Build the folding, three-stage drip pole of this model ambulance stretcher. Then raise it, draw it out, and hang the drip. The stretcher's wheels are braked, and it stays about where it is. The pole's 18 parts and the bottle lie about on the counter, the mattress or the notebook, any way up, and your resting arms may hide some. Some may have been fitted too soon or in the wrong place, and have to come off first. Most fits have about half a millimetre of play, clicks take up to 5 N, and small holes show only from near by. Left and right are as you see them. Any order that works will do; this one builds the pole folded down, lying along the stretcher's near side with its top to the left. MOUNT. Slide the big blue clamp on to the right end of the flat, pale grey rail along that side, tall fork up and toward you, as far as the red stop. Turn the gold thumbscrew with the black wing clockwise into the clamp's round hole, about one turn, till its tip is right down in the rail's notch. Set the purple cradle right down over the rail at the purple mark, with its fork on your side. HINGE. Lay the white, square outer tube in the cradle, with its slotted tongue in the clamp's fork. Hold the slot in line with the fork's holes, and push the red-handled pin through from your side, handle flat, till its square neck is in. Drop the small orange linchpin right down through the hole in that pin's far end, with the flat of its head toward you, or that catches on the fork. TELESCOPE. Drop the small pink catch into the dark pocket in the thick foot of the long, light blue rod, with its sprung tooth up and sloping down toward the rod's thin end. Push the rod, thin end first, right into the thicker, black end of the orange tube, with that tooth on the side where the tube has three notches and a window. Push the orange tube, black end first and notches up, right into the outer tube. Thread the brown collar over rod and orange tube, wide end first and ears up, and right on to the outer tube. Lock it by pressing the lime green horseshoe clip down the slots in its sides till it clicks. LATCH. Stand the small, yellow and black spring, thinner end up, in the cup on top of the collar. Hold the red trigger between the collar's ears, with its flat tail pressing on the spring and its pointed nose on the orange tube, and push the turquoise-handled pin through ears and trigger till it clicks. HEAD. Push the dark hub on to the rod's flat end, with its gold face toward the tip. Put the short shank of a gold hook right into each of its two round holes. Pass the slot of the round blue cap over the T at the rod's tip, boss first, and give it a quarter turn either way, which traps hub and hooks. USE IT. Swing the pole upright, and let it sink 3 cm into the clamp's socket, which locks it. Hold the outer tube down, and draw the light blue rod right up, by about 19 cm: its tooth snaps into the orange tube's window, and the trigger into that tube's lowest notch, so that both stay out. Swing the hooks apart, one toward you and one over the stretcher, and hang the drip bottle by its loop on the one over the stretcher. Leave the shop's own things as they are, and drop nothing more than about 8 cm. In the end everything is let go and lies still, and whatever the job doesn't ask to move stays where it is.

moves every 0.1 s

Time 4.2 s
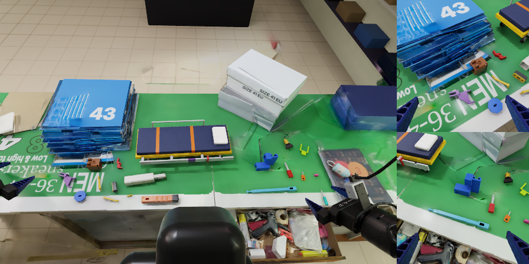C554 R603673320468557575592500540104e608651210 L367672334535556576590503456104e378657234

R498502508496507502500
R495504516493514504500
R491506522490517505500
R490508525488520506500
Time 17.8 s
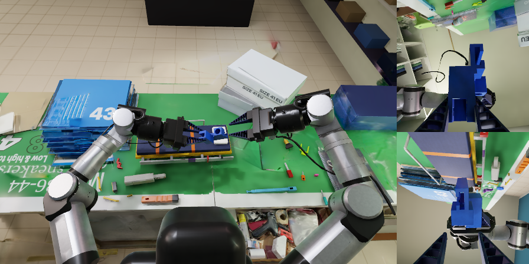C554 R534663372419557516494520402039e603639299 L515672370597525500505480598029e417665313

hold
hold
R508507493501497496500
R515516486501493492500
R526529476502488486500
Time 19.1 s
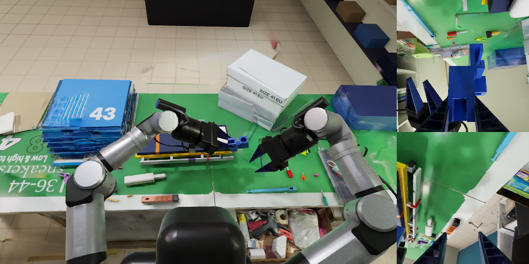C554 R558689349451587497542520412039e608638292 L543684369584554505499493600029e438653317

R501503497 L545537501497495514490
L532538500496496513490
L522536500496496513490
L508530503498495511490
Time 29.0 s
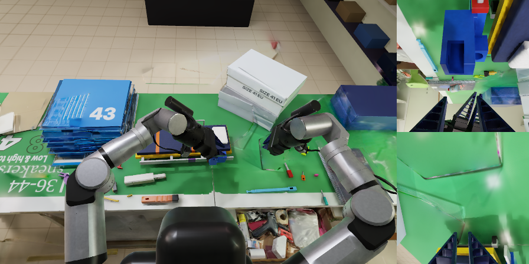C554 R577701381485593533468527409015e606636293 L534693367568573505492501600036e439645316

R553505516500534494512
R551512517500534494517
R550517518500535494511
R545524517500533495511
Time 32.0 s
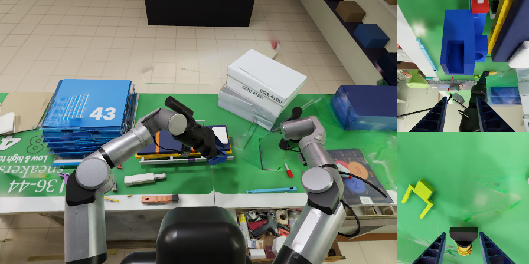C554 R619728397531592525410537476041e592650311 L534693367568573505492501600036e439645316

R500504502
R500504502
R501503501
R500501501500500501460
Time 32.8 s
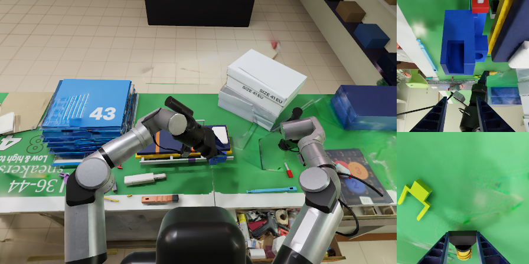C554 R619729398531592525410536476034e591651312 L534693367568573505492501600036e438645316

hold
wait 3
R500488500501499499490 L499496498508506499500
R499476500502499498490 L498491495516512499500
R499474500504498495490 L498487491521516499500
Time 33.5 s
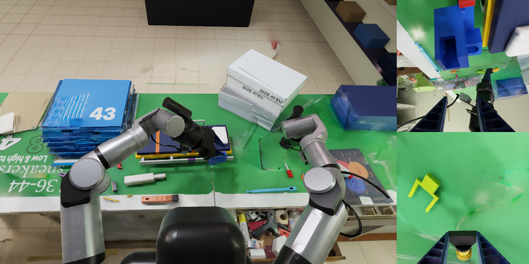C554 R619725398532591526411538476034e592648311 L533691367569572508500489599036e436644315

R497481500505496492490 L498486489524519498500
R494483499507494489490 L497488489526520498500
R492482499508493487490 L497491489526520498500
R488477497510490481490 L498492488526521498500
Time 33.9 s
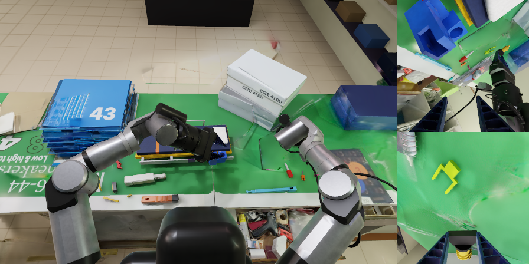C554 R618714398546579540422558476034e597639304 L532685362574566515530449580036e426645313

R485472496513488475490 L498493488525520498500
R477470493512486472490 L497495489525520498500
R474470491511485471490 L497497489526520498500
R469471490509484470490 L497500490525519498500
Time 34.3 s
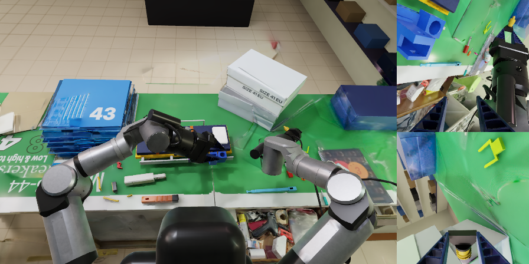C554 R611700396563545563458588478034e598633301 L531683358580558515547423543036e420649312

R467474489507485469490 L497501489525520498500
R461475489506484468490 L497502490524519498500e490524499
R460477487504483468490 L497504491522517498500e491524499
R456481486501482469490 L499504492516513498500
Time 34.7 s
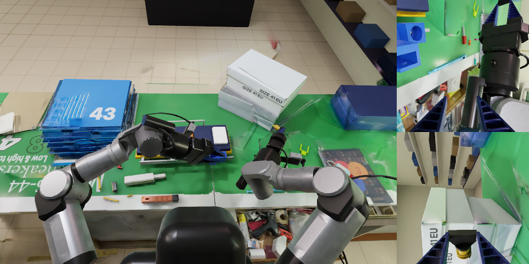C554 R595689392559509580508598483034e592633304 L529683354585551513551414501036e416657312

R454482485499481470490 L499504494511509499500
R452485485498479471490e493496503 L500502496505505500500
R451488485497478472490 L500501498
R452494485496477474490
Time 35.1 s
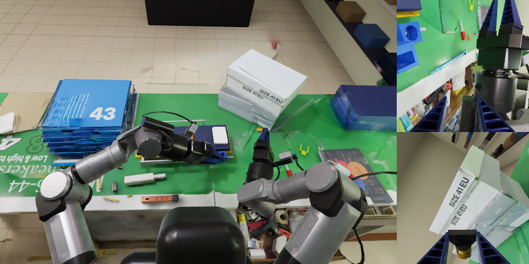C554 R575682386531492595552585491034e590630305 L529684353586550511551414492036e415659312

R452494485496475474490
R457499485496473475490e515488481
R460500486497473477490e522488474
R467503487498474479490
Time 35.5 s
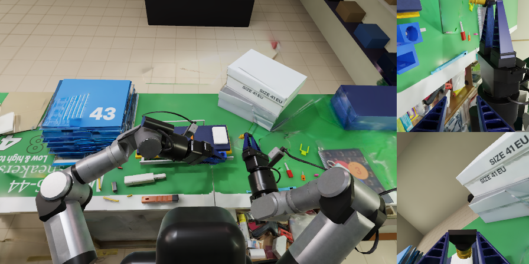C554 R555681380487492599577562515034e593625298 L529684353586550511551414492036e415659312

R466503488499471479490
R474505490501472479490
R478505492503472480490
R480506494504472480490e508498489
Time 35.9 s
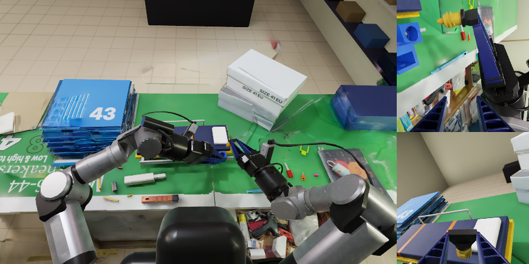C554 R542683375449499586578540547034e596620291 L529684353586550511551414492036e415659312

R484506496506472480490e504501496
R487507497508472481490
R489510497509472480490
R492510499509476483490
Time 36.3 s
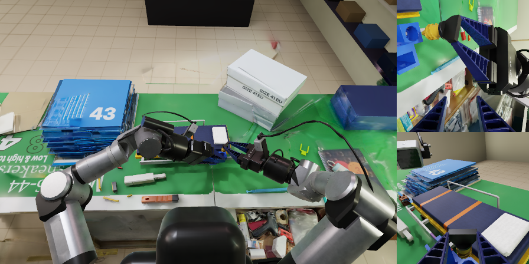C554 R535687372417512554555511583034e594621294 L529684353586550511551414492036e415659312

R494510500508479486490
R497514500504488492490
R500517502502496496490
R500512500
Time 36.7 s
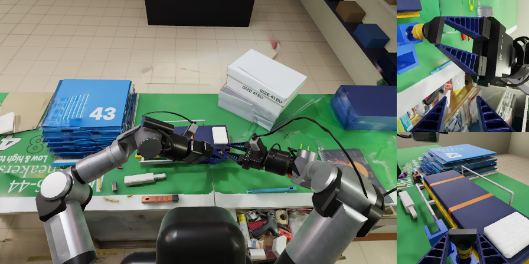C554 R533692372411518542543501590034e590624300 L529684353586550511551414492036e415659312

R499503500
hold
hold
R500502500
R501503500
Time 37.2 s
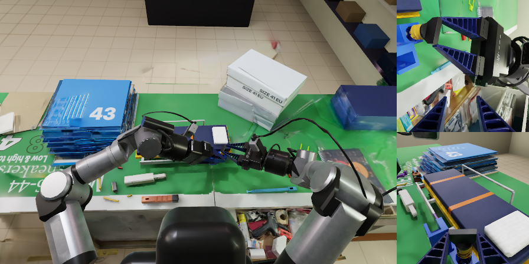C554 R533693372411519542543500590034e590625301 L529684353586550511551414492036e415659312

R501504500
R500502500
hold
R500502500
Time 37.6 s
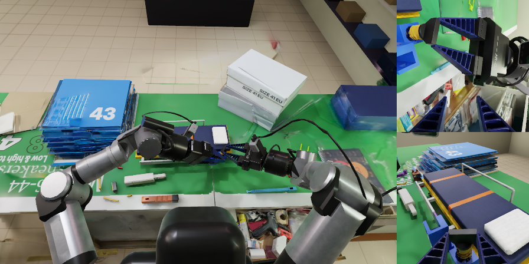C554 R534694372411519542543500590034e590625301 L529684353586550511551414492036e415659312

R500504500
R500505500
R500503500
R500503500
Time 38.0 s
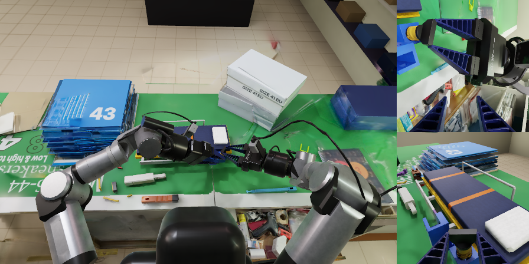C554 R534696372411519542543500590034e590626302 L529684353586550511551414492036e415659312

R500504501
R500505501
R500503501
hold
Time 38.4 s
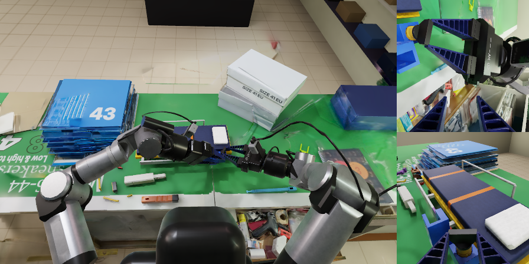C554 R534697372411519542543500590034e590627303 L529684353586550511551414492036e415659312

hold
hold
R500499500500500500514
R500499500500500500508
R500500500500500500506
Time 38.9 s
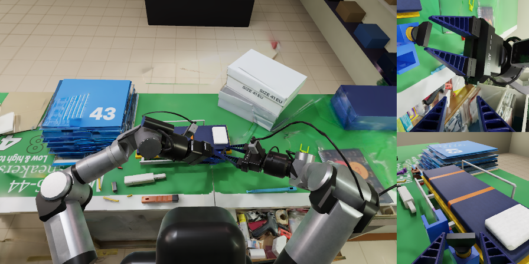C554 R533697372411519542543500591042e590627303 L529684353586550511551414492036e415659312

hold
hold
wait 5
R511498494 L490504503502497503500
R523495489 L479508506504495506500
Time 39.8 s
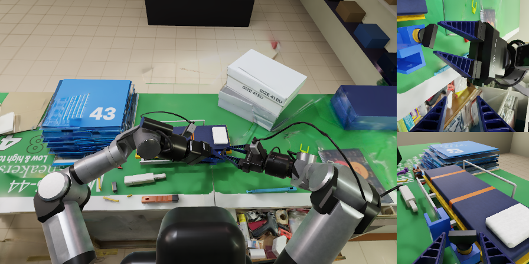C554 R536696370411519541542500591041e591626301 L526685354584552514554416492036e413658310

R531494492500506497500 L464512510508493511500
R532494497501511493500 L454516513510492515500
R533493500501518489500 L452516512510491516500
R536492502501523487500 L455516510508492515500
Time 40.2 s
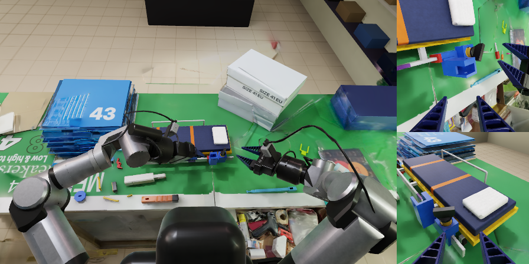C554 R550694370424528558559492580041e594617290 L508691360569565531570430490036e405651304

R533491501500527489500 L463513508507494512500e486494488
R532492501498531490500 L469512508506494510500e489498491
R523494499496529493495e471469476 L478509504504496507500
R515495498495525496495e463474488 L484506503503497505500
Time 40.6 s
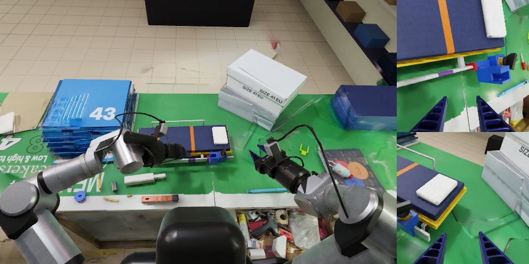C554 R563691372460538583586485549038e586605277 L496695363558570541579440491036e401649300

R511499498494523498494 L492503501502499503500
R506499498494522500500 L498501499
R502500499493519501500e465487495
R499500499492518502500e472491492
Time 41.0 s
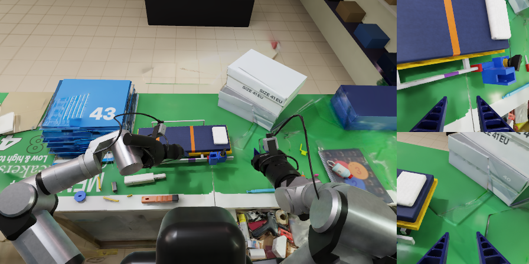C554 R568690372488546588597488519034e569598276 L495696363556571542581441491036e400648300

R496498500492517504495
R493498500492515504495
R493499501491515504495
R491499502490514505500e485498495
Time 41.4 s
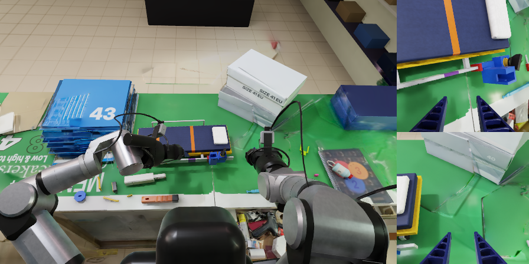C554 R567690372506558581600495496028e557595273 L495696363556571542581442491036e400648300

R489498502492510505500
R490498502494507504500
R492499501495504503500
R493499501496503503500
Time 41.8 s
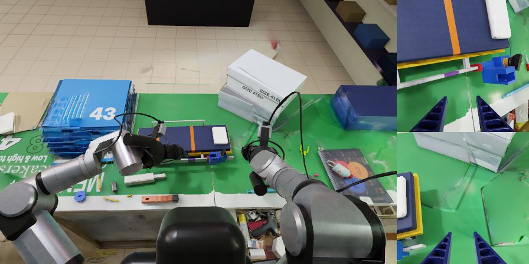C554 R565690372511565575599499486028e556595273 L495696363556571542581442491036e400648300

R494499502497503503500
R495500501497503502500
R494500501496503502500
R493500501495504503500
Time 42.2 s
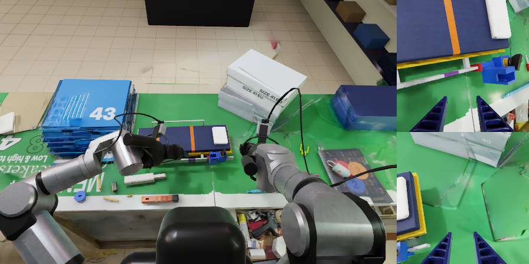C554 R563690372513569572598500481028e558596274 L495696363556571542581442491036e400648300

R485502500489509507494e550511516
R478502501484512510494e546517527
R467501503480511512494
R463501503477510512500
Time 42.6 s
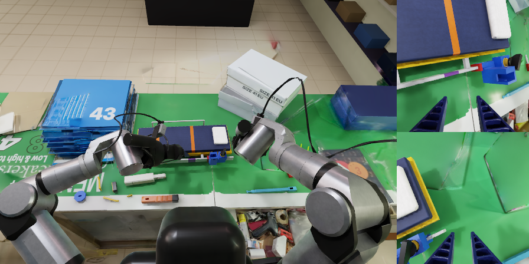C554 R554692371514587548593505464021e570603286 L495696363556571542581442491036e400648300

R462502503477508512500
R463503504478506511500
R466503504481504509500e484533543
R468503504483502508500e482537540
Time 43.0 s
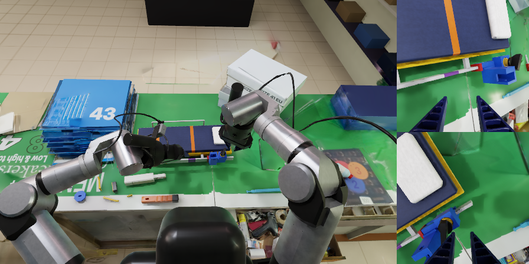C554 R542693371505598521590504456020e565613302 L495696363556571542581442491036e400648300

R475503502487501506500
R481502502490501505500
R491500502495500503500
R497500503
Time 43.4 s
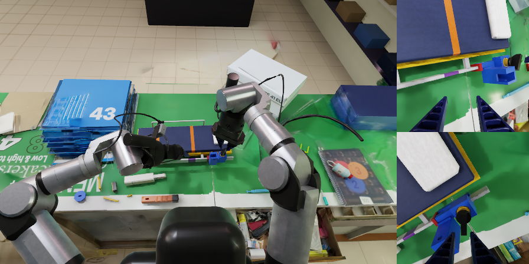C554 R534694371499600505589504455020e558623311 L495696363556571542581442491036e400648300

hold
hold
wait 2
R500503500
R501505500
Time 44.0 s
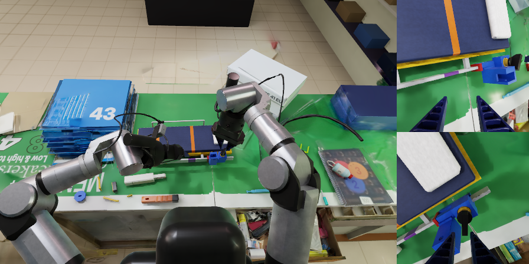C554 R534694371498600506589504455020e558623311 L495696363556571542581442491036e400648300

R501506500500501500500
R502505500
R502505500
R503505501e509505503
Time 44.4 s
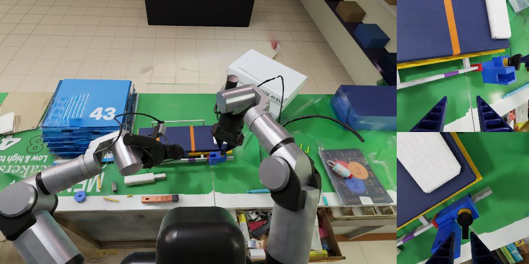C554 R533696371498600506589504455020e558623311 L495696363556571542581442491036e400648300

R502505501500502499500e510506503
R498504499
R499504499
R501505500
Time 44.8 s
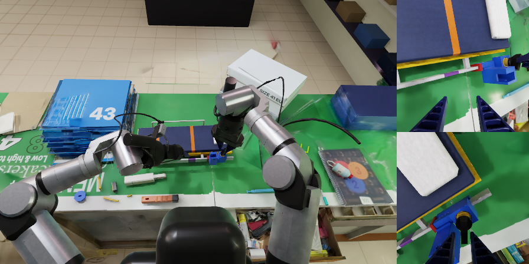C554 R534698371499600506589503454020e561625312 L495696363556571542581442491036e400648300

R501505500
R501505500
R502503500
R502503502500500500489e507506503
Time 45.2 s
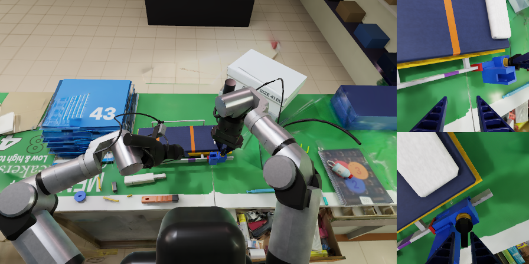C554 R534700371499600506589503454020e561625312 L495696363556571542581442491036e400648300

R502502503500500500489e507507504
R498501501500523503495
R500500501500546503500
R501500500500551503500
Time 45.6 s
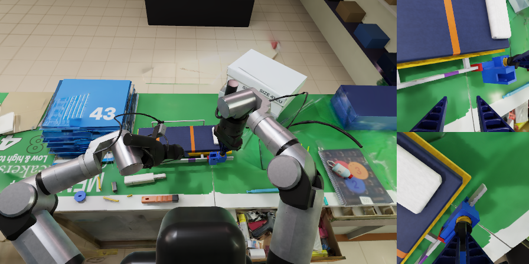C554 R534701372499600506561505421009e564626312 L495696363556571542581442491036e400648300

R501499500500551503500
R501499500500552503500
R502500500500552503500e509493494
R502500500499551503500e508494494
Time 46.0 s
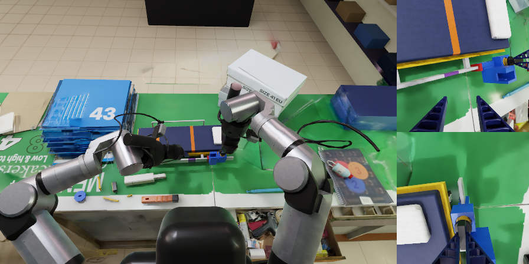C554 R534700372499600506486506401009e566621309 L495696363556571542581442491036e400648300

R500499499499551504500
R500499500500551503500
R501500500500551502500
R502500499499551502500
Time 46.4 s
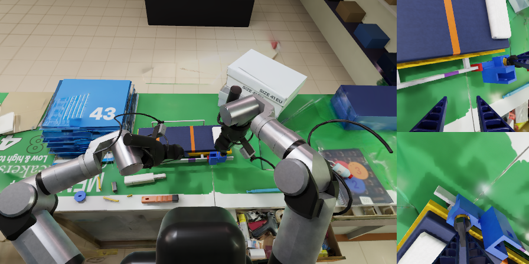C554 R534700372498600506421502439009e565618306 L495696363556571542581442491036e400648300

R502500499499552502500e496494496
R502500500500552502500e497496497
R499500499500552503500
R500500500500529502500
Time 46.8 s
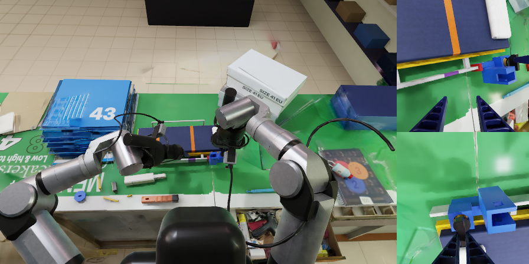C554 R534700372499600506400499504010e562615305 L495696363556571542581442491036e400648300

R501500500500506500500
hold
hold
R501500500500500500506
R501500500500500500506
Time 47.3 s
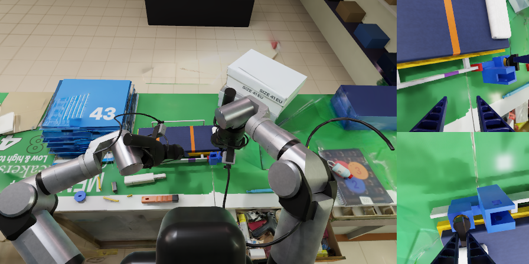C554 R534700372499600506400499509013e561615305 L495696363556571542581442491036e400648300

hold
hold
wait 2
R500494500500500500505
R501488500500500500505
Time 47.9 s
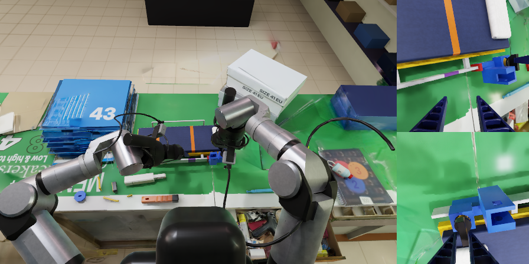C554 R534699371499600506400499509018e562615305 L495696363556571542581442491036e400648300

R500490501
R499495501501479500500e515506503
R499499500500458498500e521511506
R499501499500452498500
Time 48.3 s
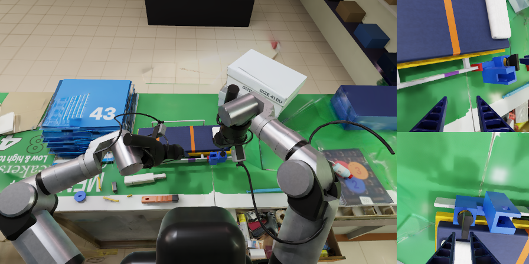C554 R535697372500600506402501478019e566617305 L495696363556571542581442491036e400648300

R497500500500451498500
R499499500500452498500
R499500501501452498500
R500500501501452498500
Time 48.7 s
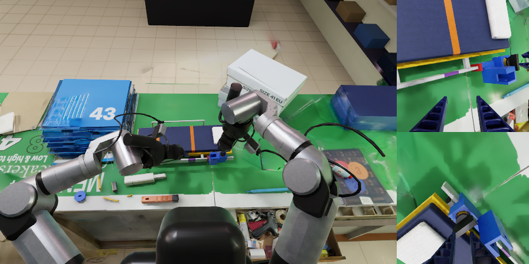C554 R534697371499600506443505418019e569621308 L495696363556571542581442491036e400648300

R499500501500452498500
R499500501500452497500
R499500501501452497500
R498500501501452498500e498514509
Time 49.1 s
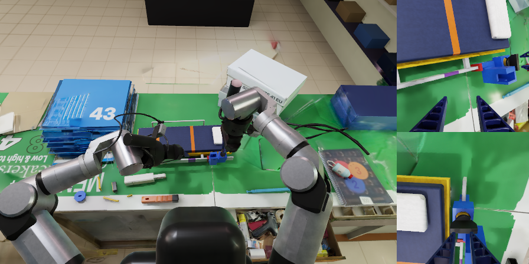C554 R535697371499600506523506403019e569626311 L495696363556571542581442491036e400648300

R499500501500452498500e496515510
R497500500500452498500
R498500501501452498500
R499500501500452497500
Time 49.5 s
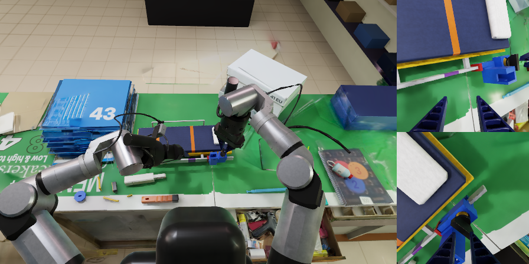C554 R535697371499600506577505437019e567630314 L495696363556571542581442491036e400648300

R499501501500452497500
R498500501501452497500
R499500500501452497500
R498502500500473499500
